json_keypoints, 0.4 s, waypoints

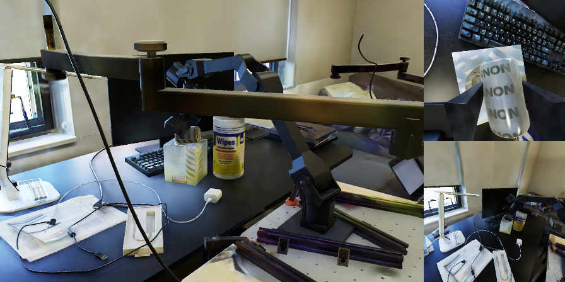R 523 -103 163, 37 -18 -91, 16 -95 26, 41. Camera -321 795 527, 60 -74 -30, -78 -63 0
{"arm": {"points": [479.2, -81.4, 272.8, 518.5, -74.1, 155.6, 528.2, -132.6, 171.2]}}

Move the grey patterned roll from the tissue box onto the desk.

{"arm": {"points": [426.6, -91.5, 411.0, 499.5, -96.7, 311.9, 500.7, -148.6, 331.0]}}
